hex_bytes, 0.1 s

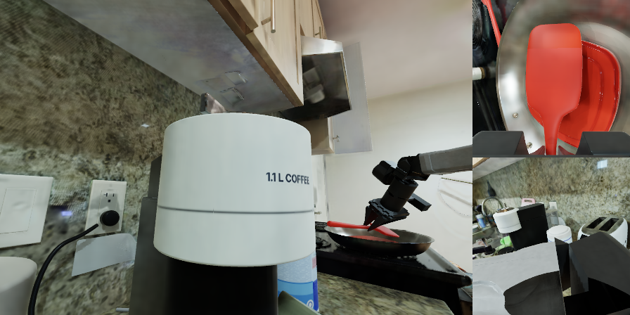R 458 102 691, -6 75 65, 25 65 -72, 15. Camera 243, 0 -19 98, 100 -2 0

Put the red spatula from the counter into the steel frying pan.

7FE7FD7FB800800800FFF
